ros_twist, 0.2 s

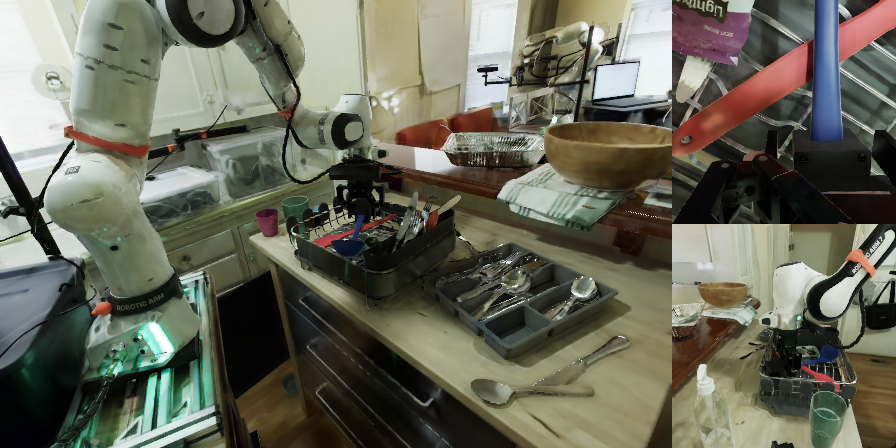R 559 174 98, -2 -3 -100, -78 63 0, 68. Camera 179 -651 515, 30 85 -43, 92 -38 -10

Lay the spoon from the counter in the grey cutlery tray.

twist: {linear: {x: 0.002, y: 0.000, z: 0.001}, angular: {x: 0.00, y: 0.00, z: 0.00}}
gripper: {position: 0.068}
